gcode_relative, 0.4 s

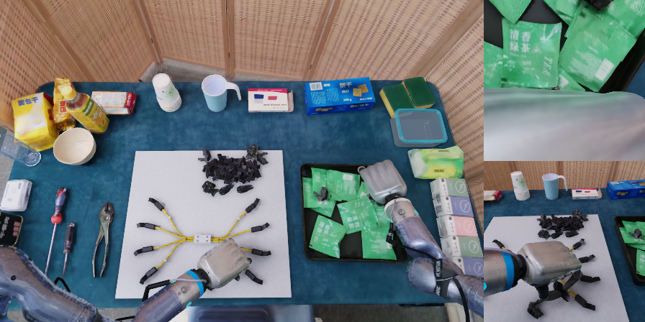R 452 -387 58, 0 0 -100, 94 33 0, 64, tips -27 79 131, -38 135 140, -48 81 99, -53 75 77, -67 75 62. L 228 -5 58, -23 -17 -96, 61 -80 0, 9, tips -3 93 113, 16 106 141, 21 86 90, 34 80 75, 51 84 68. Camera 222 -29 840, 37 1 -93, 1 -100 0

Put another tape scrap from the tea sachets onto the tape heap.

T1 G91 G1 X-3.3 Y-11.9 Z-2.2 A0.1 B-0.1 C-0.1 S61.5
T2 G91 G1 X0.0 Y0.0 Z0.0 A0.0 B0.0 C0.0 S0.0
